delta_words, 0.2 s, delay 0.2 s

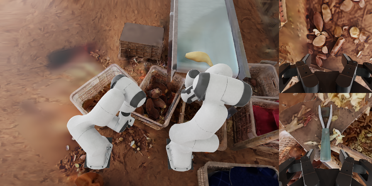R 413 1154 608, 19 97 13, 18 9 -98, 55. L -143 1406 410, -17 98 3, -36 -4 -93, 66. Camera 1537, 1 89 46, 100 -1 0

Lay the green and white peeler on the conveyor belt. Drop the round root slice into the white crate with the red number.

R left 1 down 14 away 6 tipaway 0 close 1 L right 4 down 45 away 11 tipaway 4 cw 4 tipleft 4
